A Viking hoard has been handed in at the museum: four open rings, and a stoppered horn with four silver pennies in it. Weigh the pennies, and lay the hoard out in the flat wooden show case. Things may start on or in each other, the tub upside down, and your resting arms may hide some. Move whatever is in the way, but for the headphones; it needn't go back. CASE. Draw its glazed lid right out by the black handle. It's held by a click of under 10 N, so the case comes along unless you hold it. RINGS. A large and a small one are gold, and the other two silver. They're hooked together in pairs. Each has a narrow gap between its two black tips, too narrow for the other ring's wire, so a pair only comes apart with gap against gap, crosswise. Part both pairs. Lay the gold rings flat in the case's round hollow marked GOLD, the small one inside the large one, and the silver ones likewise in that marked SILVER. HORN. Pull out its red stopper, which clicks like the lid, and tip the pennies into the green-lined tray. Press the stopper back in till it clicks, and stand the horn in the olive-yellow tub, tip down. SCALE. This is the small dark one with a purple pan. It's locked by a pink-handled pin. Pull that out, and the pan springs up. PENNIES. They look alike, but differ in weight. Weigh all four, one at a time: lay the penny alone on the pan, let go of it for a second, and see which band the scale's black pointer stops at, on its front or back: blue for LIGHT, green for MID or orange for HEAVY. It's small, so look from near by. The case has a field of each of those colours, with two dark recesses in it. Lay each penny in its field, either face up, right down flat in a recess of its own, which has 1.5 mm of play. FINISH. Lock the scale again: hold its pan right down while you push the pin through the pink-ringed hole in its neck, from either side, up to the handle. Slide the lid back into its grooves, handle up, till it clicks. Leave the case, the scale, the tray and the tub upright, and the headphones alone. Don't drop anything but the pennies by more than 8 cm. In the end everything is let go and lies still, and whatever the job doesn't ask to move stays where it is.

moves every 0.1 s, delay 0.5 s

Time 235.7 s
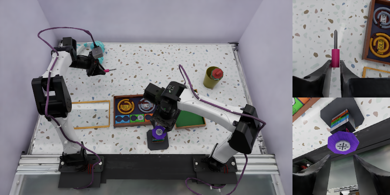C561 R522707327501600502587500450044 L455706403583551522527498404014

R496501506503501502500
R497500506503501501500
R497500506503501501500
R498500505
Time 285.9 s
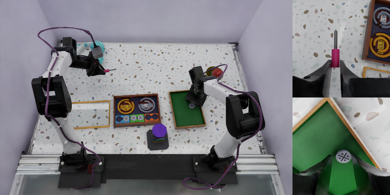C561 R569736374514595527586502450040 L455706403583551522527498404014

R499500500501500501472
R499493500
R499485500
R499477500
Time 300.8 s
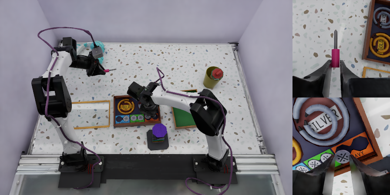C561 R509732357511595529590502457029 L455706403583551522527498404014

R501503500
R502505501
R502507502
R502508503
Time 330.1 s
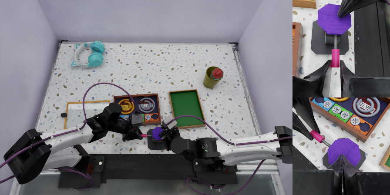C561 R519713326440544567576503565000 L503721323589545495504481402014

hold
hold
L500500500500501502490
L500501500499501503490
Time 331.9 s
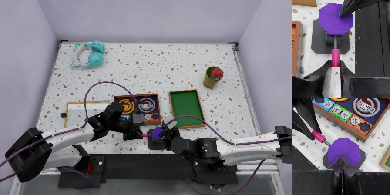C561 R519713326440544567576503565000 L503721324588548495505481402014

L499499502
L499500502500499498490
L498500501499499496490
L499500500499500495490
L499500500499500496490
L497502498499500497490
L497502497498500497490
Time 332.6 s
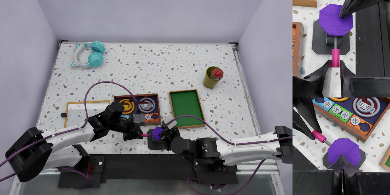C561 R519713326440544567576503565000 L503721324588548495505482402014

L498502497498500497490
L498502497
L499500497
hold
hold
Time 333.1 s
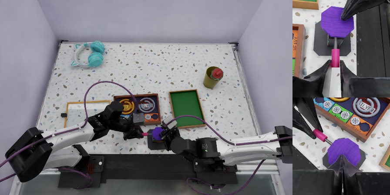C561 R519713326440544567576503565000 L504720325588546496505483402014

hold
hold
hold
hold
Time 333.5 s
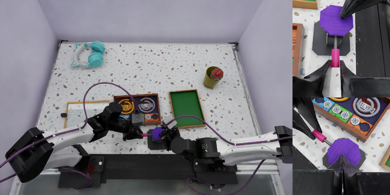C561 R519713326440544567576503565000 L503721324589545495504481402014

hold
hold
hold
L500502499
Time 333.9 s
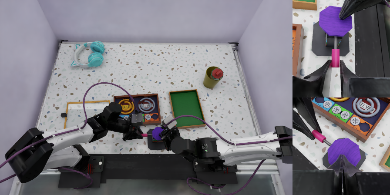C561 R519713326440544567576503565000 L503721324590544495504481402014

hold
L500501498
L502501499
L504501499
L505501499
L506501501
L508502501
L509502502
L508500503
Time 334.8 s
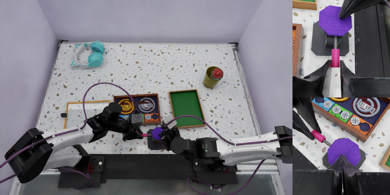C561 R519713326440544567576503565000 L503721324590544495504481402014

L507498503
L507497503
L507497504
L507497503503500499490
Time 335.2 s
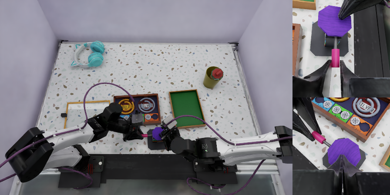C561 R519713326440544567576503565000 L504721323590544494504479402014

L506496504503500499490
L505495504
L504496504
L504496504
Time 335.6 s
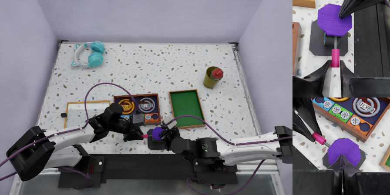C561 R519713326440544567576503565000 L504722323589545494505478402014

L504496504
L504496504
L504496504
L504496504
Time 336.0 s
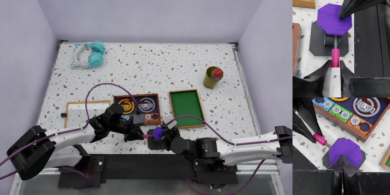C561 R519713326440544567576503565000 L504722323589545495505479402014

L504496504
L504496504
L504496504
L504496504
L500497503
L496499503500499500490
L494498503
L492497503
L491494502500500501490
L492491503
L493493502
L494495501
L496496500
L496496499
L497495499
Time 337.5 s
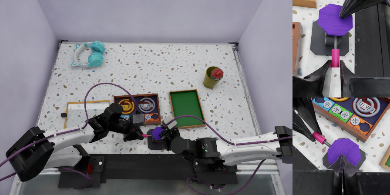C561 R519713326440544567576503565000 L504721323589545496506480402013

L498495500
L500495499
L503497497499502500490
L504500496
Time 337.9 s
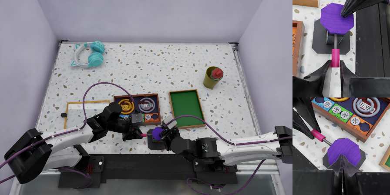C561 R519713326440544567576503565000 L503721324589546497506480402014

L505500497
L504501497
L504501498
L503501498
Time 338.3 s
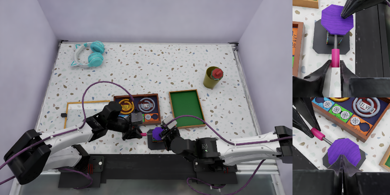C561 R519713326440544567576503565000 L502720324589546496506480402014

L503501498
L503501498
L503501498
L503501499
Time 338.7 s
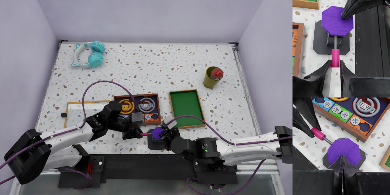C561 R519713326440544567576503565000 L503720325589545496505480402014

hold
hold
hold
hold
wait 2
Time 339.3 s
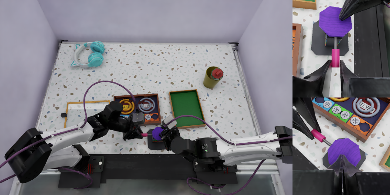C561 R519713326440544567576503565000 L503720324589546494504479402014

hold
hold
hold
hold
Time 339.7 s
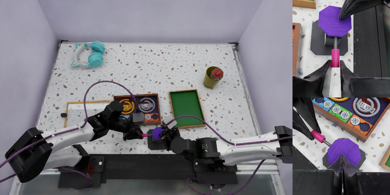C561 R519713326440544567576503565000 L504720324589546494504478402014

hold
hold
L496501499
L493501500499500500490
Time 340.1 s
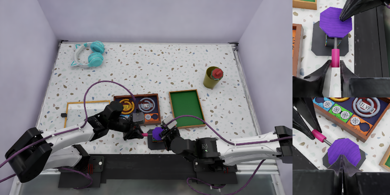C561 R519713326440544567576503565000 L504720324589546495505479402014

L492502500
L491503499499500498490
L491503498
L492504496
L494504494
L494504494
L494504494
L494504494
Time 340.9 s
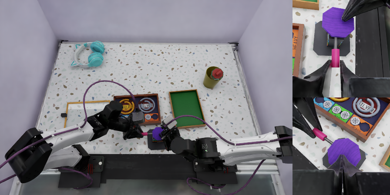C561 R519713326440544567576503565000 L503720325589545496506479402014

L497503493
L502502493
L504501496
L506501497
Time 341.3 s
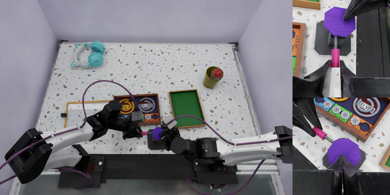C561 R519713326440544567576503565000 L503720325589545497507479402014

L504503497
L504503498
L503503499
L502502499
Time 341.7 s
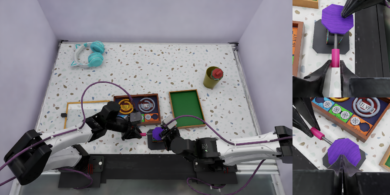C561 R519713326440544567576503565000 L502720324590544496505479402014

L502503499
L502502499
L502502500
L500502501
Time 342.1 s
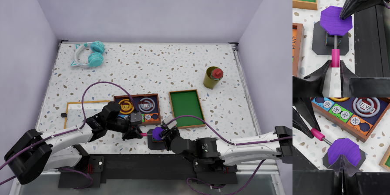C561 R519713326440544567576503565000 L503720324590543495504479402014

L499502502
L499502502
L499502501
hold
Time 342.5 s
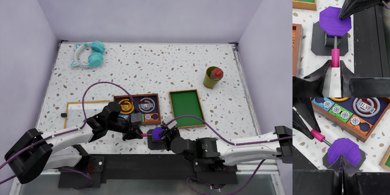C561 R519713326440544567576503565000 L503720324590543494504479402014

hold
hold
hold
L500501499500501501490
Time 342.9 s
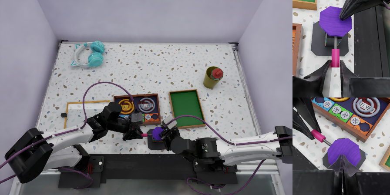C561 R519713326440544567576503565000 L503720324590544495505479402014

L500502499500501502490
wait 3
L501498501
L502497501
L502497501
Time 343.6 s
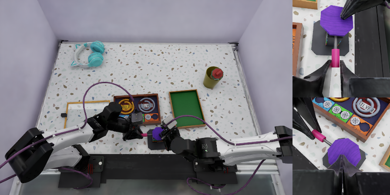C561 R519713326440544567576503565000 L503721324590544495505478402014

L502497501
L501498501
hold
hold
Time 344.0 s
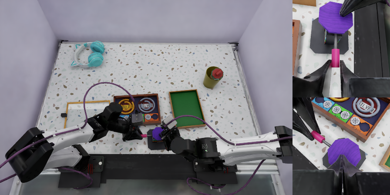C561 R519713326440544567576503565000 L503722323589546494505478403014

hold
hold
L501500501
L503500501
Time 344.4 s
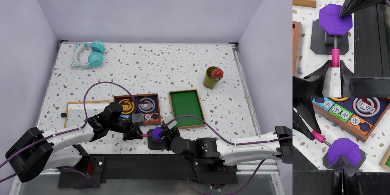C561 R519713326440544567576503565000 L503721324589546494505479402014

L505500501
L506499501
L507498501
L507497502
L507496503
L507495503
L506495503
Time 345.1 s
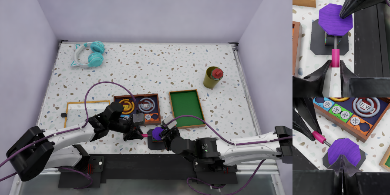C561 R519713326440544567576503565000 L504722323588546494505478403014

L506496503
L505496503
L505496503
L505496503
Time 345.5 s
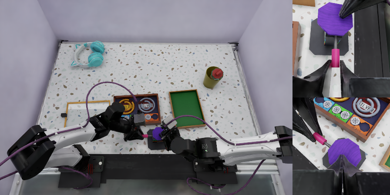C561 R519713326440544567576503565000 L504722323588547494505478403014

L505496503
L505496503
L505496503
L505496503
L505496503
L505496503
L501497503501499499490
L497498503
L494498503500499499490
L492498502
L492496501
L492493502
L493495500
L494497498
L496497497
L496497497
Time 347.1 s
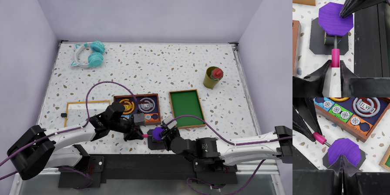C561 R519713326440544567576503565000 L504722323588548494505477403013

L497496497
L497496497
L500496497
L503498496
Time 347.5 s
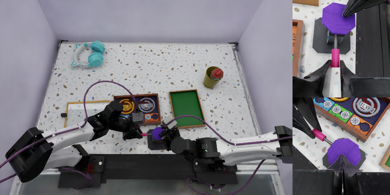C561 R519713326440544567576503565000 L503721325588548496507478403014

L504500497
L506500497
L505500499
L505501499
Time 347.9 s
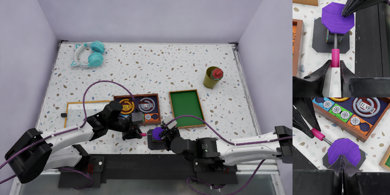C561 R519713326440544567576503565000 L502721324588547495506478403014

L504501500
L504501500
L504501500
L504501500
L503500500
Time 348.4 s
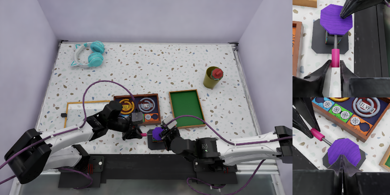C561 R519713326440544567576503565000 L502720324588546494505478403014

L503499502
L502499503
L501499503
L500500502
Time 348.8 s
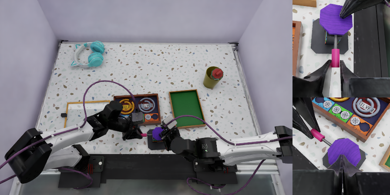C561 R519713326440544567576503565000 L503720324588547494505477403014

hold
hold
hold
hold
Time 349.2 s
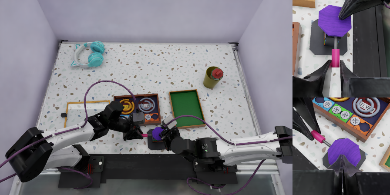C561 R519713326440544567576503565000 L504720323588546493505477403014

hold
L500501499500501501490
L500503498
L500503499
